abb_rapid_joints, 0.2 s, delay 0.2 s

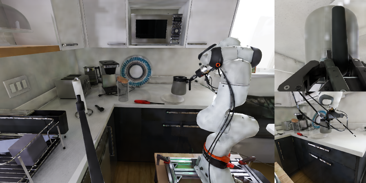R joints -14 9 -3 -106 50 118 -98, 663 -48 185, 36 58 -73, -84 55 2, 25. Camera -516 425 559, 92 2 -38, 3 -100 0
MoveAbsJ [-14.4,9.3,-2.7,-105.8,49.9,118.2,-98.1], vmax, fine, tool0;
g_MoveTo 25.3;

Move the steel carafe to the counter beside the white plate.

MoveAbsJ [-17.8,6.1,-5.7,-109.7,52.6,118.3,-100.8], vmax, fine, tool0;
g_MoveTo 0.2;
